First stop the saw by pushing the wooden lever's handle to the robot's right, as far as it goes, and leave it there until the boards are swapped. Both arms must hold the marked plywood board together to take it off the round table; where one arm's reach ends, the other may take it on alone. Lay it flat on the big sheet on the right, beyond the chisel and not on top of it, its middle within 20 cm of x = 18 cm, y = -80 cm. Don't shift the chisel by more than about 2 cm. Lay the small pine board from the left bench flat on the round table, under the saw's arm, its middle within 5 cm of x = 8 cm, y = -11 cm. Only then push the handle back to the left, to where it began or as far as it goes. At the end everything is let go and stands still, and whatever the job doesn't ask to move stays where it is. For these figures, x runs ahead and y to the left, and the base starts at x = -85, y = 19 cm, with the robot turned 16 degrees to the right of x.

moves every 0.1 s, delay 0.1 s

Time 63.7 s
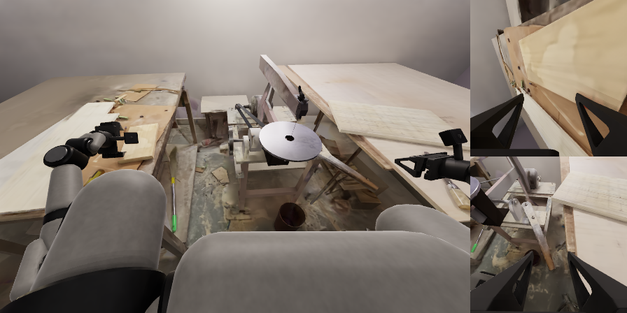C546 R648596338484555582598500519059e605587229 L383605374489568573508573432089e426586258

R500498500 L526509500498489498500
R500498500 L526509501498489498500
R500498500 L521509501498491498500
R500498500 L517509500498494498500
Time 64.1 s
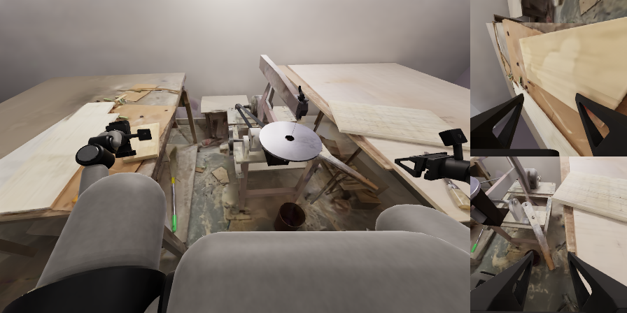C546 R648596338484555582598500519059e605587229 L391605375478568570518573435089e433593257

R500497500 L508508498498496498500
R500497500 L506509498
R500498500 L502501496501499500500
R500498500 L500494495505499501500
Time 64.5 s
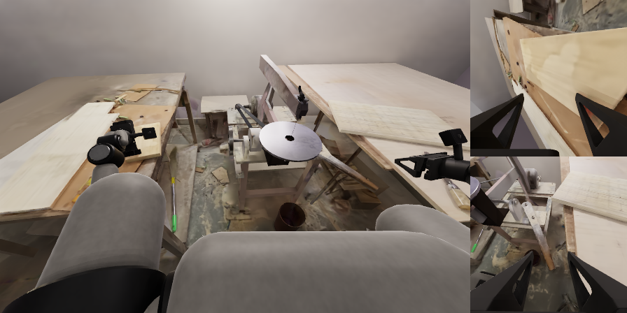C546 R648596338484555582598500519059e605587229 L393605375475568569522574436089e435595257

R500498500 L499485494511496503461
R500497500 L498475494515493506461
R500498500 L514480499516489508475
R500498500 L525491501515485509495
